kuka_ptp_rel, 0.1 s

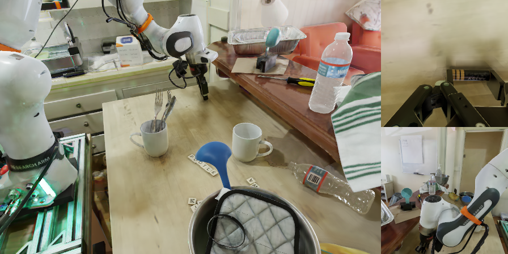R joints 53 40 -28 -107 20 150 24, 606 287 14, 17 -3 -98, 16 99 0, 50. Camera 254 -590 496, 25 78 -57, 94 -33 -5

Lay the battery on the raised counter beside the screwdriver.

PTP_REL {A1 1.28, A2 -2.33, A3 -1.21, A4 -1.10, A5 -1.03, A6 -1.14, A7 0.73}
GRIP(10.1)
